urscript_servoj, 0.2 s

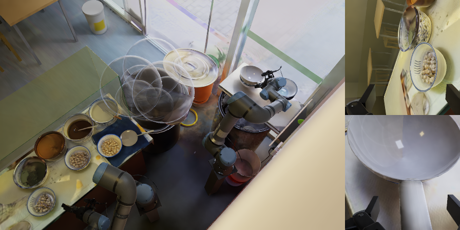R joints 16 -67 98 -135 -60 -64, 440 -859 167, 53 -6 -84, -11 -99 0, 87. L joints 41 -98 -121 -229 -20 -13, 111 759 257, 70 62 -35, -14 -37 -92, 88. Camera -423 294 1993, 43 -19 -88, -40 -91 0
servoj([0.2870, -1.1614, 1.7031, -2.3502, -1.0470, -1.1238]) # right
rq_move(1) # right
servoj([0.7133, -1.7125, -2.1142, -4.0002, -0.3548, -0.2270]) # left
rq_move(0) # left

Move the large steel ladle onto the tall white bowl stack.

servoj([0.2868, -1.1599, 1.7043, -2.3510, -1.0465, -1.1241]) # right
